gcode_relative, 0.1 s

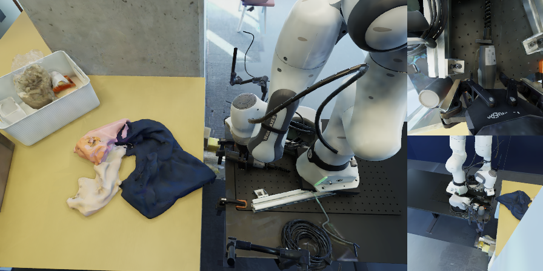R 257 -35 22, -16 3 -99, 22 98 0, 74. Camera 394 411 889, 4 -53 -85, -100 -8 0

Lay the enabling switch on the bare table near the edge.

G91 G1 X0.0 Y0.0 Z0.0 A0.0 B0.0 C0.0 S70.0
